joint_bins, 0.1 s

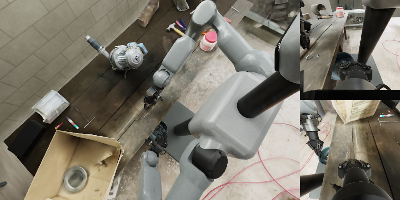R joints 35 73 -98 104 86 -24 -2, 353 144 17, 0 50 -87, 100 0 0, 18. L joints 110 -6 -16 -118 -11 -10 25, 120 184 -57, 0 -71 -70, -100 1 0, 5. Camera 191 289 956, 18 -22 -96, -78 -63 0

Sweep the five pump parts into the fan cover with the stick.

128 128 128 131 130 127 132 0 128 128 128 128 128 128 128 0
